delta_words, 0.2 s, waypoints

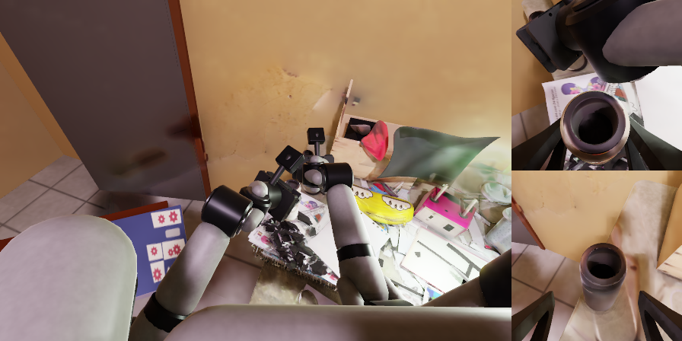R 166 527 570, -4 59 81, 100 0 5, 69. L 89 457 390, 60 58 54, 67 0 -74, 44. Base. Camera 618, 1 70 72, 100 -1 0

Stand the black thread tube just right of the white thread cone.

R right 1 down 18 away 18 tipaway 0 open 1 L right 0 close 44 B500500500
